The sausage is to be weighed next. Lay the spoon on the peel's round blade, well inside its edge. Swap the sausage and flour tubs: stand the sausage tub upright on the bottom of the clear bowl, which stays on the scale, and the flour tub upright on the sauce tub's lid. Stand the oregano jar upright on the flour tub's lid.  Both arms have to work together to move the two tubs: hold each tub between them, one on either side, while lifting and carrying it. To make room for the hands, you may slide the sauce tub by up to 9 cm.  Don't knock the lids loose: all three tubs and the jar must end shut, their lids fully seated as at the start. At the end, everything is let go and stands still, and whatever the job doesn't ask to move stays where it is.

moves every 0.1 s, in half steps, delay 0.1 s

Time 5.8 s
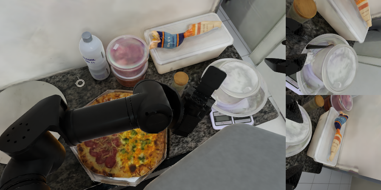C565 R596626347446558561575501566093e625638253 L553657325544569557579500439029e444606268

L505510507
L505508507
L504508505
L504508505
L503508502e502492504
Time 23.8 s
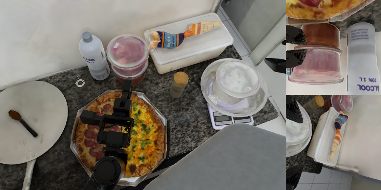C565 R596626347446558561575501566093e625638253 L487667347514524596503403524008e444651205

L500502500500500500493
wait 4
L502500497
L504500493
L513500486
L520500477
L527500474
L530500473
L531500474
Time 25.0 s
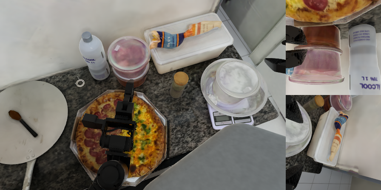C565 R596626347446558561575501566093e625638253 L489667343513524596504403524008e445651203

L532500473
L532500473
L529500475
L523500481
L517500487
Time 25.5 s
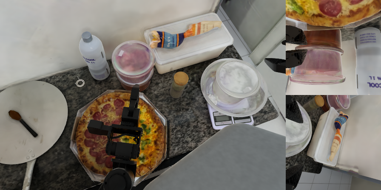C565 R596626347446558561575501566093e625638253 L493667338513524596504403524008e447652200

L512500491498500499515
L510500494498500499515
L509500496499502497512
L501496498501500498505
L500494500
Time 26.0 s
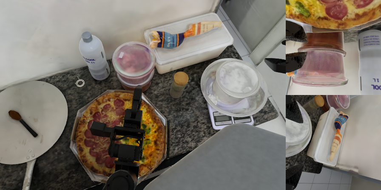C565 R596626347446558561575501566093e625638253 L496667337514525596503403525021e448652199

L500496500
hold
L499494490500500500505
L498492480500500500505
L496496475
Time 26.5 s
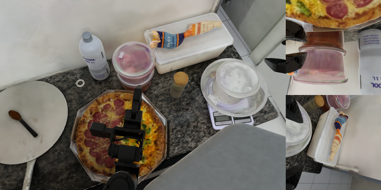C565 R596626347446558561575501566093e625638253 L495666336514525596503403525023e448652198

L497500482
L494492487500500500536
L490480489500500500535
L486476487500500500527
L486474487502500501511
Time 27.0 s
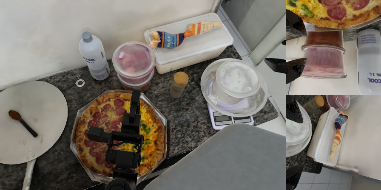C565 R596626347446558561575501566093e625638253 L494663332514525596503403525055e445651194

L486476487
L486476487
L487478490
L491488495
L497498498
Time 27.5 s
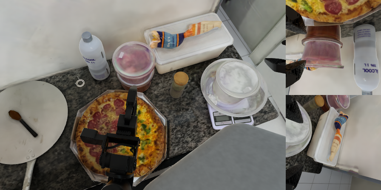C565 R596626347446558561575501566093e625638253 L492658329514524596503403524061e442650193

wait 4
L503496502502502501500e498500503
L519480511507506504500e495500516
L542458523514512508500e493500535
L567434532523520511500e492500553
L588416535530526515500e488498567
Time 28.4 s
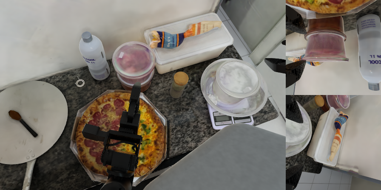C565 R596626347446558561575501566093e625638253 L497652331519518597508402517061e441649197

L605406534535532520500e487492581
L625398524540536523500e485486593
L636400513544540528500e483476601
L646408495546544532500e481466607
L647424482548546537500e479454611
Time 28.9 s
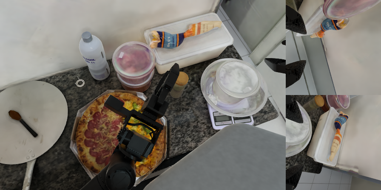C565 R596626347446558561575501566093e625638253 L526628336547493588527406478061e437645218

L645446467546548543500e481442612
L635472456544550547500e480430609
L616498452544548551500e482418603
L592528454542544555500e484410595
L565552460537542556500e487402585
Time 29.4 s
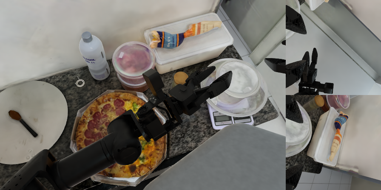C565 R596626347446558561575501566093e625638253 L560620326583489555538439431061e433629243

L537570473534538557500e489398575
L508578491531532558500e492396565
L482582503527528557500e495398553
L460576516523522555500e496404542
L447566527520516549500e498412531
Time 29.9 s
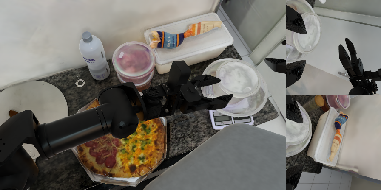C565 R596626347446558561575501566093e625638253 L564639321593523529533479408061e430606260

L442554528515512541500e500422523
L443542529512508535500e501436514
L454528527510506527500e501452510
L472516516504504516500e503472506
L489506507502500508500e501488503
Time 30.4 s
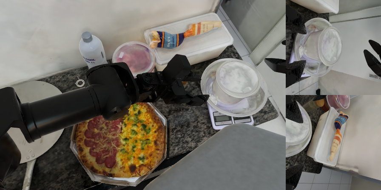C565 R596626347446558561575501566093e625638253 L552650327585547524528499404061e430590264

hold
hold
hold
hold
R503504499498498499500e504498498
R509516496495492497500e514492492
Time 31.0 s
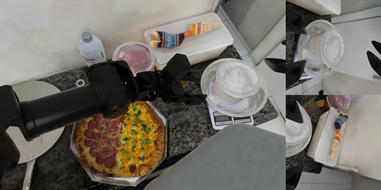C565 R596626347445558561575501567093e626638253 L551650327584549525529500404061e430589264

R522530490490484494500e526482483
R534538485488478493500e537472476
R540536479487474495500e545464471
R547528479489472498500e548456470
R547512479494472503500e548450473
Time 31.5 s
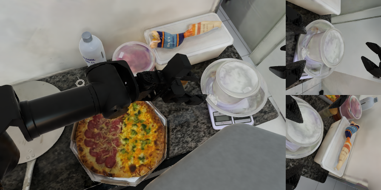C565 R601633343437564543559504581093e633632249 L551650327583549525529500404061e430589265

R548492482499474509500e546448473
R544474484505476512500e543448479
R541462489509482512500e535450484
R535458495510488511500e528456488
R528462500508492510500e522466494
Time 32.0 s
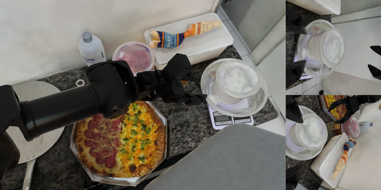C565 R609627339423556529538504592093e643620244 L551650327583549525529500404061e430589265

R518476501506496506500e513478498
R511490502e505490499
R504498500
hold
hold
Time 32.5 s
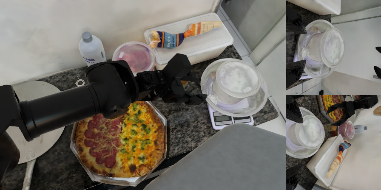C565 R612623339420552529535503594093e646616243 L551650327583549525529500404061e430589265

hold
R496502502502498501500e500500504
R485510505501490503500e500498512
R469524510499482506500e499496525
R456536511498476508500e500494535
R452546511497472510500e499492541
R451554508497468510500e498490547
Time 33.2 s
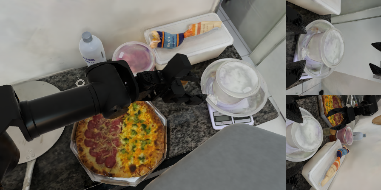C565 R606627341414548518522502598093e646615248 L551650327583549525529500404061e430589265

R458562505498470508500e497486549
R467566501497472505500e498484547
R480568498498476503500e496482546
R496566495499480502500e498480543
R511566493498484499500e498478538
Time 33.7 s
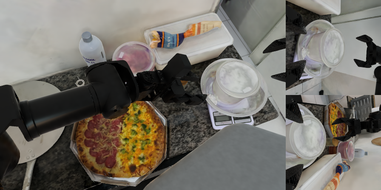C565 R598642342410543496497502600093e645611259 L551650327583549525529500404061e430589265

R523560493499488495500e499478534
R530550492501492491500e498480527
R533540491502494492500e501482519
R530528492501496494500e501486514
R520520493e499492509
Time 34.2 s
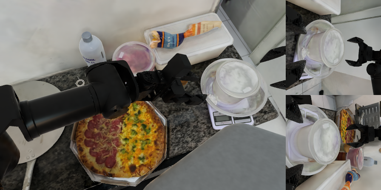C565 R604654340412547490488500599093e645606266 L551650327583549525529500404061e430589265

R508508498e501496503
hold
hold
hold
hold
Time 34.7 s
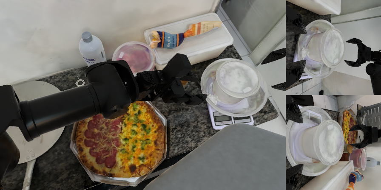C565 R605656340413548489488501599093e645605267 L551650327583549525529500404061e430589265

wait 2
R497502498500500500484 L510506503
R492504498500500500484 L520512505
R489504498500500500487 L524516507
R491504499500500500494 L524518507
R491504499e505482503 L525518508
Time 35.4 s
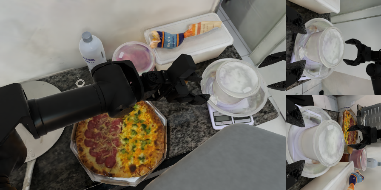C565 R604656339413548489488501599077e645605267 L555652328583549525528501404061e433590266

R491504499e507480504 L522516506
R492510493499498497484 L522516506
R489510496500500500484 L523516509
R489508496500500500487 L524518507
R490506497500500500495 L524518507
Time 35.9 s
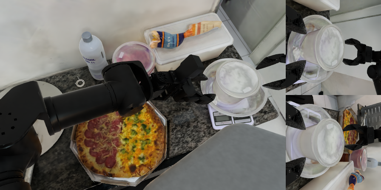C565 R602658339413548489488500599064e646602267 L561655330583549525528501404061e439593269

R489504498 L524520507
R491504499e501488505 L522516506e521526503
R482506499e501486505 L522516506e520528502
R477514496 L525512508
R476512493 L522510506
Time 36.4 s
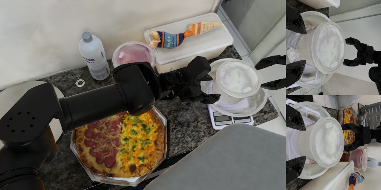C565 R599659339413548490488500599061e646601267 L566659332583549525528501404061e444597270

R483508493 L514506504
R487504495 L512504503
R488502497500500500494 L511502502498500499494
R488500497500500500494 L512502500498500499494
R484500495499498502494 L513502498499500497494
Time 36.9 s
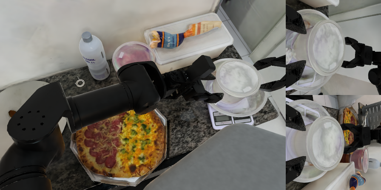C565 R597660339414549490489500599060e647600267 L569660333583549525529501404061e448598271

R481500493499498502505 L515500497499502497505e508518498
R482498494e501490503 L515496495e506518497
R483496490 L514492492
R500500500500500500500 L500500500500500500500
R500500500 L500500500
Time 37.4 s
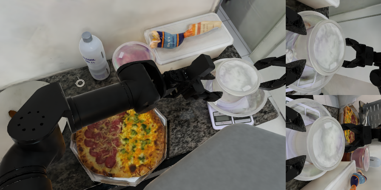C565 R597660339414550491490500599056e647599267 L569660334583550525529501404057e448599271

hold
R496502500
R496502500
R496500500499502502514
R497500498
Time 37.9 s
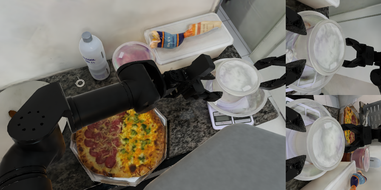C565 R597660339414550491490501599057e647599267 L569660334583550525529501404057e448599271

R497502498500500500496
R499500502502500501490
R499498502502500501490
hold
hold
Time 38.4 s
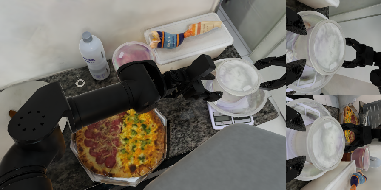C565 R597660339414550491490500599058e647599267 L569660334583550525529501404056e448599271

hold
R495500497 L504500498
R491500495 L506500497
R489500496499498502500 L507500495499500497500
R487500495 L509500496
R483500493 L513500494
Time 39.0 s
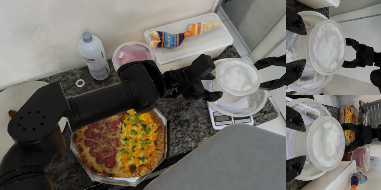C565 R597660339414551491490501600058e647598267 L569660334583550526529501404057e448599271

R483500490500496504500 L514500492
R481500489500496504500 L517500491e506518497
R478500487499496506500 L519498491498502496500e506520497
R479498488499496506500 L520494489
R479498488499496506500 L518490490
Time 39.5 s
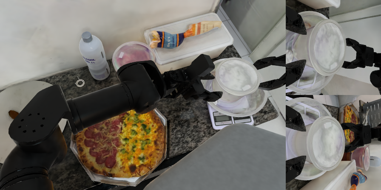C565 R597660340414550492491500600058e647598267 L569661334583550526529500404058e448601271

R480496486500496504500 L518488490
R482496487500496504500 L519486488
R482494487500494504507 L519484488
R482492487500494504500 L520482489
R482492487500494504500 L519480491
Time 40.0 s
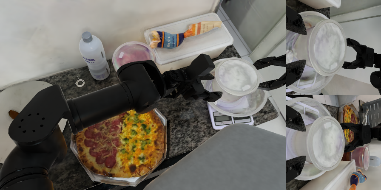C565 R596660339414550492491500600058e647598267 L568661334582550526530500405059e448601271

R482492487500494504500 L519478491
R483480490500494504500 L519468491e501504498
R484468488500494504500e507456509 L519456491e500500500
R484462491e505438515 L523446493502502492500
R488468488 L523444493504504493500
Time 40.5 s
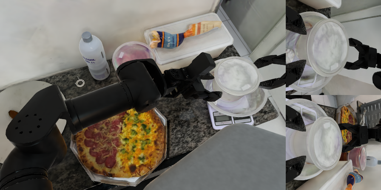C565 R596656339413549491490500600059e648593268 L568659334582552526530499405059e447601270

R488472488 L524444491503504495500
R488484488e508520475 L523454493501504494500
R489498487e514552457 L524464491501504494500
R485498489e515564455 L523472493503504495500
R481492496e511560462 L519474495503502495500
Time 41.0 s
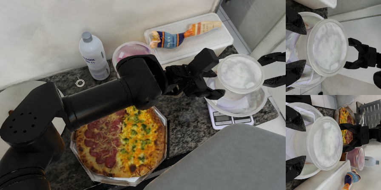C565 R597652338414550491490501600058e648582271 L569654333582551525529499404059e447599271

R479492497e509556466 L518474497503502495500
R479492497e508554470 L518476497503502495500
R479492497e507552472 L517476498503502495500
R479492497e506550474 L518476497503502495500
R479492497e506548474 L517476498503502495500
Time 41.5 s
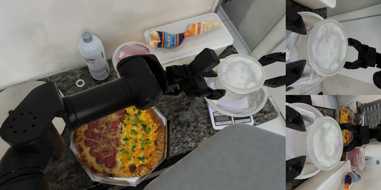C565 R597652338414550491491501600058e648584270 L569654333582551525529499404059e447598271

R479492497e505546475 L517476498503502495500
R479492497501496503500e504544477 L518476497501502494500
R480490498502496504500e504540477 L518474497501502494500
R480490498502494504500e505538480 L518474497503502495500
R479490497502494504500e503536483 L518474497503502495500
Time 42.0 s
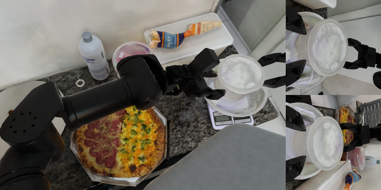C565 R597653338414550492491501600058e649586269 L569654333582552525529499404058e447598271

R479490497501494505500e502530489 L518474497501502494500
R478490499501494505500e500520496 L517476498501502494500
R480486498502496504500 L520474498504502493500
R485486494502496504500 L524472495504502493500
R486490492501496505500e501494503 L523472493502504492500
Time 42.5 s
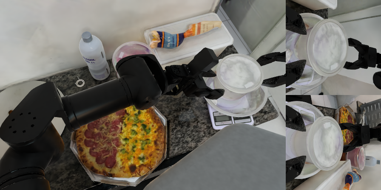C565 R596653339414550492491501600058e649590267 L568655334582552525530500405059e446598271

R486492492500494504500e499492506 L523472493502504492500
R487494490 L525472494502504492500
R489494491 L525472494502504492500
R489494491 L525472494503502495500
R487494490 L525472494503502495500
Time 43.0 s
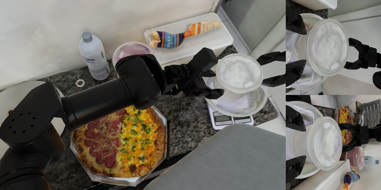C565 R596652339413549491491501600058e649590267 L568655334582552525530499405059e446598271

R489494491 L526472492504504493500
R489494491 L525470494502504492500
R487494490 L525470494502504492500
R489494491 L525470494502504492500
R489494491 L525470494502504492500
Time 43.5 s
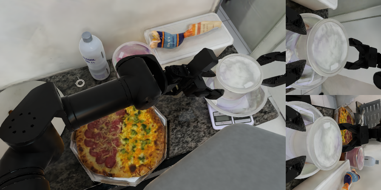C565 R596652339413549491490501600058e649590267 L568655334582552525530500405059e446598271

R487494490 L525472494502502492500
R489494491 L525472494504502493500
R489494491 L525470494504504493500
R487494490 L525470494502504492500
R487494490 L525470494502504492500
